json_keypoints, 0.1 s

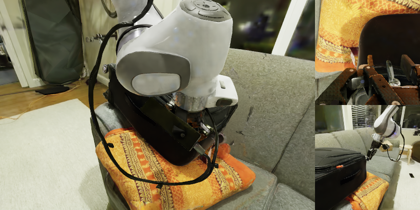R 654 -96 300, 34 24 -91, -4 97 25, 48. Camera 325 -311 593, 61 63 -47, 73 -68 4
{"arm": {"points": [612.9, -125.0, 408.7, 655.0, -128.6, 291.4, 652.5, -62.9, 308.0]}}

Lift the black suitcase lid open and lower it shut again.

{"arm": {"points": [598.3, -121.2, 434.8, 640.2, -144.6, 312.2, 636.4, -39.8, 338.6]}}
